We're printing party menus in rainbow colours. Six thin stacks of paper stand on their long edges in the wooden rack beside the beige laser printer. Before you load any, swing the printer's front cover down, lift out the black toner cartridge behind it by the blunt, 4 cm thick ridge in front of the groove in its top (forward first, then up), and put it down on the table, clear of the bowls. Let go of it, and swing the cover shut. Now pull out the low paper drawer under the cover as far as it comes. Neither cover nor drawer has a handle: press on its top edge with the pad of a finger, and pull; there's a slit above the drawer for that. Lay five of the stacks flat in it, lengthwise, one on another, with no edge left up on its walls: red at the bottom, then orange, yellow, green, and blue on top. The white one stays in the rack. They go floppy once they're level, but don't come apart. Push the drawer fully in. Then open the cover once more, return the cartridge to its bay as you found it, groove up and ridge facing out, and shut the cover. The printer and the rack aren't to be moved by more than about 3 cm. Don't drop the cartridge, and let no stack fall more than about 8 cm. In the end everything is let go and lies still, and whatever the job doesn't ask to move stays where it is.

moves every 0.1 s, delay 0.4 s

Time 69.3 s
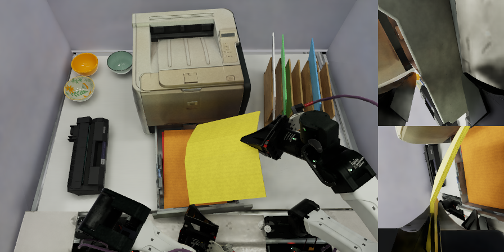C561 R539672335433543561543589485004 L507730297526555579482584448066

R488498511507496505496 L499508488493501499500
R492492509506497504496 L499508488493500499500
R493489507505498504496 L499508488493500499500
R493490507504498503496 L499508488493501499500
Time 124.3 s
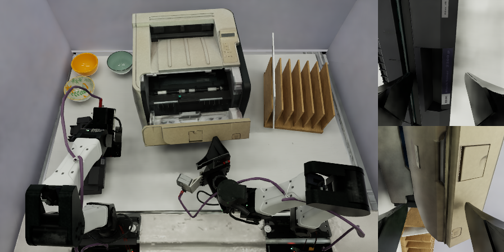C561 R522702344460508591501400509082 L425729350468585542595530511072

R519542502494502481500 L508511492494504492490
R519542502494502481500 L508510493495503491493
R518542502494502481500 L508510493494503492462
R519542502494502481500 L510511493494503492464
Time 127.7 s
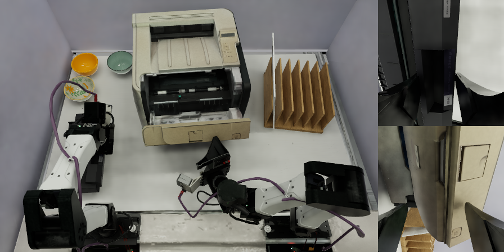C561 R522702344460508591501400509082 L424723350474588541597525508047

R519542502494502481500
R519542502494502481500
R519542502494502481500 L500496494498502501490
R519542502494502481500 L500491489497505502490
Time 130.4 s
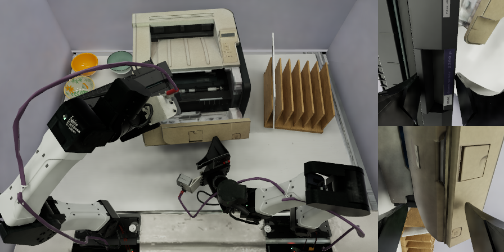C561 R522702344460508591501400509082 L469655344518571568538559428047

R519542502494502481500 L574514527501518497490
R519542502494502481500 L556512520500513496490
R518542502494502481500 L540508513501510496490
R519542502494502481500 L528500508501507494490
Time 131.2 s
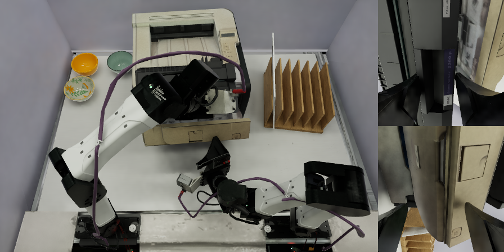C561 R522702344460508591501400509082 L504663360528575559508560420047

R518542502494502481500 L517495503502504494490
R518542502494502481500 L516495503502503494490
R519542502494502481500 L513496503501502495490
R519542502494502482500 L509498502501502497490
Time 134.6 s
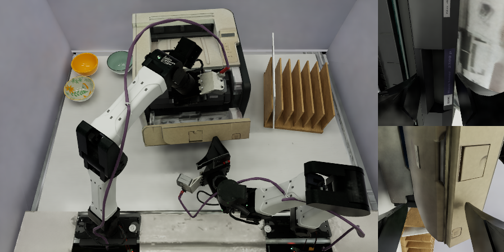C561 R522702344460508591501400509082 L503688382538587531511529405047

R519542502494502481500 L499507506495500500490
R519542502494502481500 L496507504495500500490
R519542502494502481500 L495506502495500499490
R519542502494502481500 L495506502495500499490
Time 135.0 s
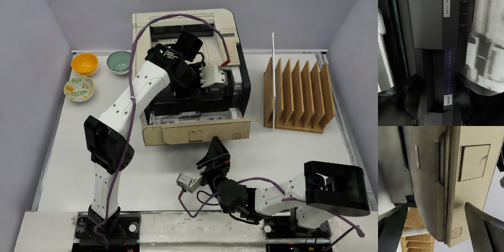C561 R522702344460508591501400509082 L505689388538587533510531405047

R519542502494502481500 L496506501495499498490
R519542502494502481500 L496505500495499498490
R519542502494502481500 L496505498495500498490
R518542502494502481500 L496505498495500498490
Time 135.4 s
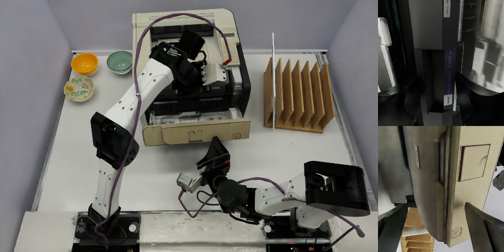C561 R522702344460508591501400509082 L506691391537587532510531405047

R519542502494502481500 L496505498495500498490
R518542502494502481500 L496505498495500498490
R519542502494502481500 L496505498495500498490
R519542502494502482500 L496505498495500499490
R519542502494502482500 L496504499496500499490
R518542502494502481500 L496503500
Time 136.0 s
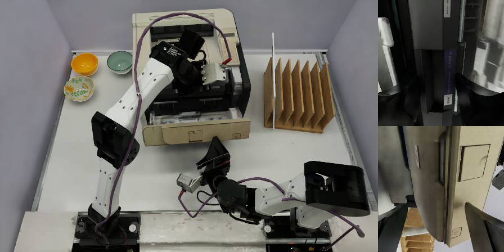C561 R522702344460508591501400509082 L505691392537587532510531405047

R519542502494502481500 L497503500
R519542502494502481500 L497503501
R519542502494502481500 L497503501
R518542502494502481500 L497503501
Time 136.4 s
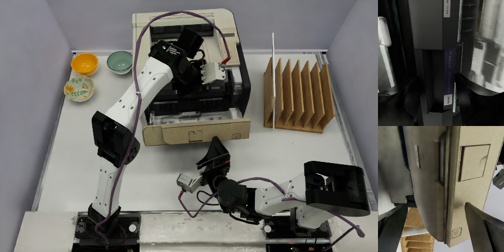C561 R522702344460508591501400509082 L506692391539588529510527404047

R518542502494502481500 L497503501
R519542502494502481500 L495503501
R519542502494502481500 L492503502
R518542502494502481500 L494501501501499501514
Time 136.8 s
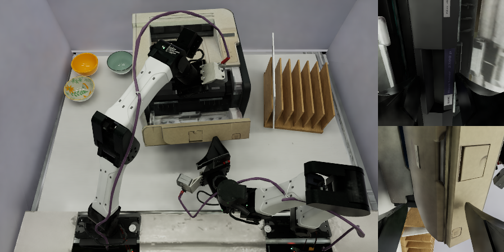C561 R522702344460508591501400509082 L506692391539587528510527404047

R519542502494502481500 L495500500501499501509
R519542502494502481500 L496496501502500501511
R519542502494502481500 L496493506505500501500
R519542502494502481500 L495488507506500501507
R519542502494502481500 L495483509508500500507
R518542502494502482500 L495477509510500501507
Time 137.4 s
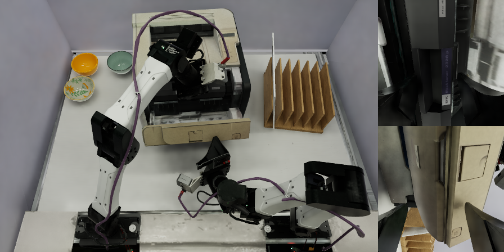C561 R522702344460508591501400509082 L506692390540588526509525404054

R519542502494502482500 L494476509511499502505
R519542502494502481500 L493475507512498503505
R519542502494502481500 L493475505513497503500
R519542502494502481500 L494474502514496504500
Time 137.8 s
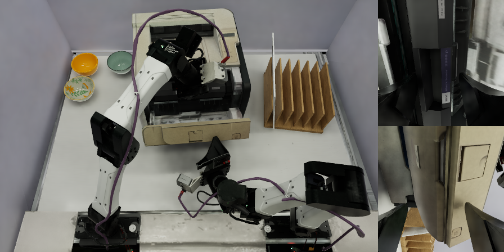C561 R522702344460508591501400509082 L506689389542587527509525404058

R518542502494502481500 L496475498515496504500
R519542502494502481500 L497478489515496505500
R519542502494502481500 L497481480515496505500
R518542502494502481500 L498489474510497505500
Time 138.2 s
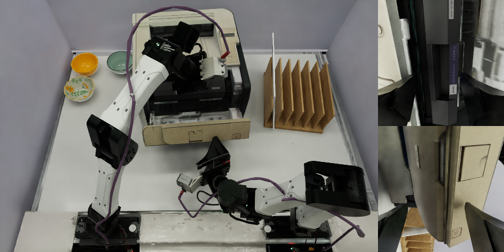C561 R522702344460508591501400509082 L506683390545583533508532406062

R519542502494502481500 L499504466501499507500
R519542502494502481500 L502520467494500508500
R518542502494502481500 L501532472489500509500
R519542502494502481500 L497537475487499509500
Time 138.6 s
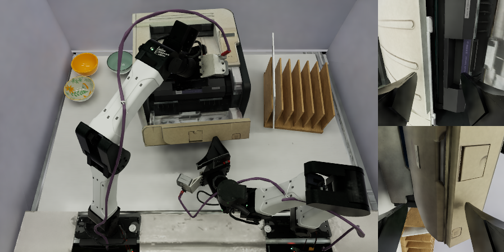C561 R522702344460508591501400509082 L505672391544575550512550414063

R518542502494502481500 L497535475487499509500
R518542502494502481500 L497535475487500509500
R518542502494502482500 L497535474486500509500
R519542502494502482500 L497532475487500508500
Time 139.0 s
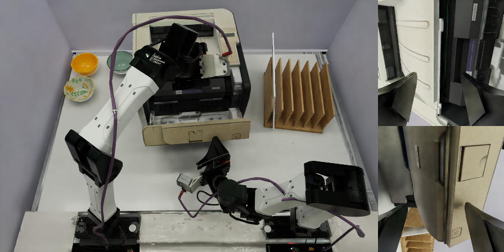C561 R522702344460508591501400509082 L506666389545569557513558419063

R518542502494502481500 L495524479489499506500
R519542502494502481500 L493518485491499505500
R519542502494502481500 L492510490494499503500
R518542502494502481500 L494504494497499502500
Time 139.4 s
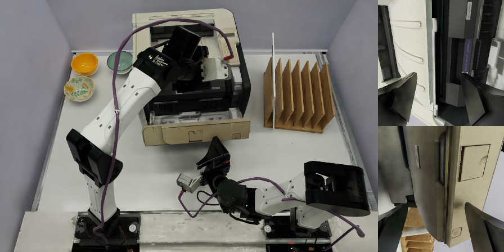C561 R522702344460508591501400509082 L507669388543572555511556418063

R518542502494502481500 L497501497
R519542502494502481500 L498499499
R518542502494502481500 L499498500
R519542502494502481500 L500497500
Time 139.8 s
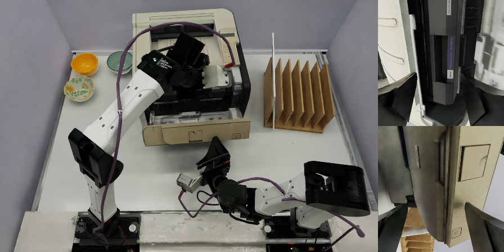C561 R522702344460508591501400509082 L506675383539578549509549413063

R519542502494502481500 L500497501
R519542502494502481500 L501498501
R519542503494502481500
R519542502494502481500
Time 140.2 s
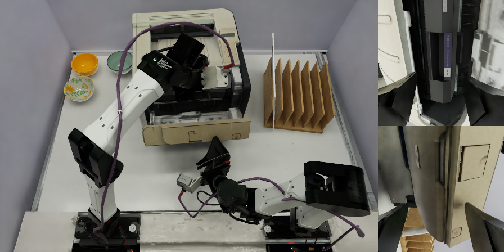C561 R522702344460508591501400509082 L505675383538579548509549413063

R518542502494502481500
R518542502494502481500
R519542502494502482500
R519542502494502482500
R518542502494502481500
R519542502494502481500
R519542502494502481500 L506502503501500499491
R519542502494502481500 L510505504502499498491
R519542502494502481500 L518515502503499498469
R518542502494502481500 L524524499502499498475
R519542502494502481500 L527527496502499498461
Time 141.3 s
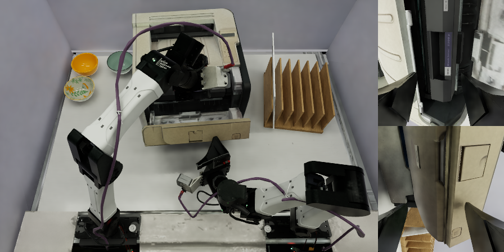C561 R522702344460508591501400509082 L505674383539578549509549413063

R519542502494502481500 L528523497502499496477
R519542502494502481500 L521521502502499496481
R518542502494502481500 L515521505502499497500
R518542502494502481500 L507518510501499498495
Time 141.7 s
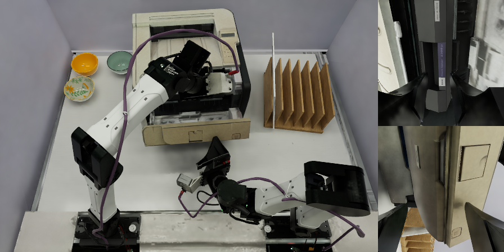C561 R522702344460508591501400509082 L509681382538579548508549413028

R518542502494502481500 L503516513
R519542502494502481500 L499510514501499500500
R518541502494502482500 L496509515501498501500
R518541502494502482500 L493509515
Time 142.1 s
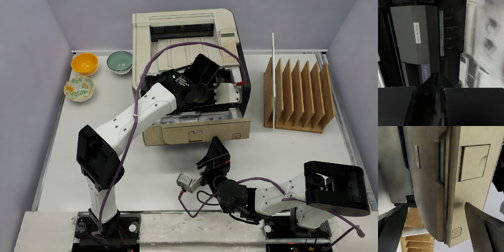C561 R522702344460508591501400509082 L515689381539578548508549413001

R519542502494502482500 L491509517501497503500
R519542502494502481500 L489509519502497503500
R519542502494502481500 L490508519502497503500
R519542502494502481500 L490508518502498503500
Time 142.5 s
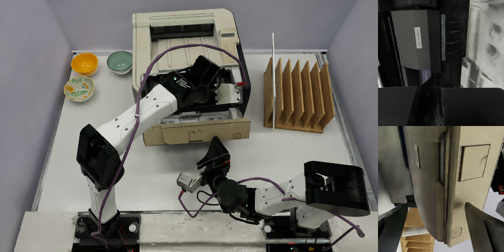C561 R522702344460508591501400509082 L516690382540577550509551414000

R519542502494502481500 L489508520502498503500
R519542502494502481500 L489508520502498503500
R519542502494502481500 L491508518502498503500
R519542502494502481500 L492508517502498502500
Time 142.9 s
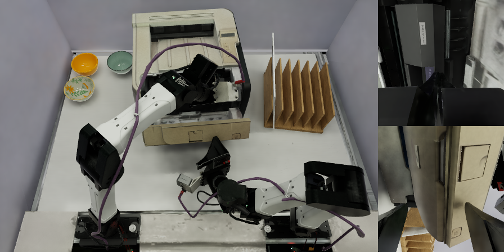C561 R522702344460508591501400509082 L514690384539577551510552415000

R518542502494502481500 L494507516502498502500
R518542502494502481500 L494507515501498502500
R518542502494502481500 L494507515502498502500
R519542502494502481500 L495506514501498502500
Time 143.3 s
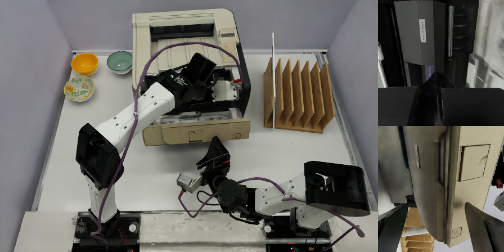C561 R522702344460508591501400509082 L513690385539577551510552415000

R519542502494502482500 L497502511
R519542502494502482500 L499499506
R518542502494502481500 L501495503
R519542502494502481500 L501493502
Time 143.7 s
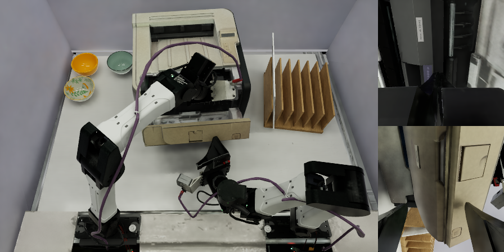C561 R522702344460508591501400509082 L512692387537577551510552415000

R519542502494502481500 L501494502
R519542502494502481500 L501494502
R518542502494502481500 L501494502
R519542502494502481500 L501494502
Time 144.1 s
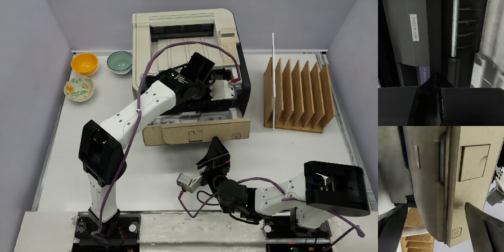C561 R522702344460508591501400509082 L511694388536578551510552415000

R519542502494502481500 L501496501
R518542502494502481500
R518542502494502481500
R519542502494502481500
R518542502494502481500
R518542502494502481500
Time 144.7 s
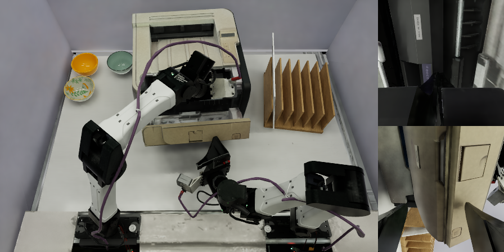C561 R522702344460508591501400509082 L511692389536577553510553416000

R519542502494502482500
R519542502494502482500
R518542502494502481500
R519542502494502481500
R519542502494502481500 L499498495500501500514
R518542502494502481500 L498495491499502501509
R519542502494502481500 L496490489501502501520
R519542502494502481500 L495484488502502501510
R519542502494502481500 L494481490507501502523
R519542502494502481500 L495478492512500503515
R519542502494502481500 L495478493515499504525
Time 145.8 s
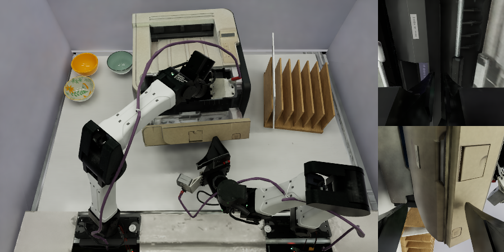C561 R522702344460508591501400509082 L511692389536577553510553416012

R518542502494502481500 L496485491514499505515
R518542502494502481500 L499496492511500505521
R519542502494502481500 L500504495509501505511
R519542502494502481500 L498508499507501504518
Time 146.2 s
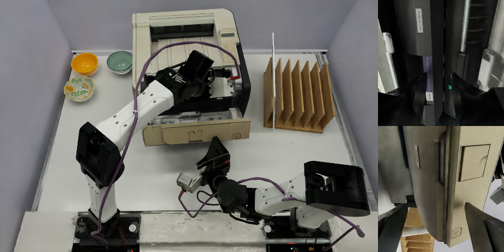C561 R522702344460508591501400509082 L509687390533572560511560421038

R518542502494502482500 L498508500507502504511
R518542502494502482500 L498508501505502503510
R519542502494502481500 L498508503504502503500
R519542502494502481500 L498508502502502502500
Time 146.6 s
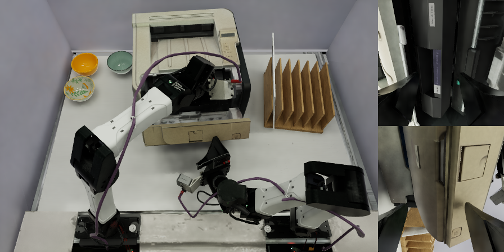C561 R522702344460508591501400509082 L508687391530568568510568427059

R518542502494502481500 L498511502501502502500
R519542502494502481500 L496518499498502503500
R519542502494502481500 L495521497496502503500
R519542502494502481500 L494529490492502505500
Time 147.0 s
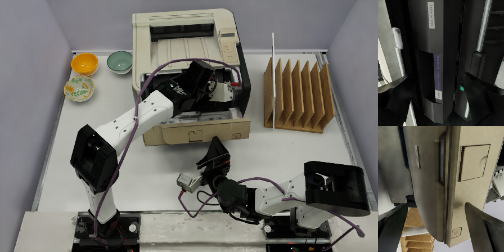C561 R522702344460508591501400509082 L508688394529563572509573432070

R518542502494502481500 L493537484487502506500
R518542502494502481500 L493543479485503507500
R519542502494502481500 L492548475482503509500
R518542502494502481500 L491550472481503509500
